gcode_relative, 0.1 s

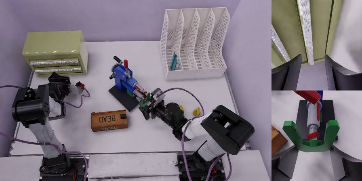R 271 -67 77, 73 65 -22, 67 -75 0, 64. L 442 392 73, 97 4 -25, -25 -1 -97, 46. Camera -165 16 952, 51 -4 -86, -4 -100 2

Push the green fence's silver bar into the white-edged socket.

T1 G91 G1 X-0.3 Y-0.1 Z-0.3 A0.0 B0.0 C0.0 S41.5
T2 G91 G1 X0.1 Y-0.2 Z0.4 A0.1 B-0.1 C-0.1 S46.0
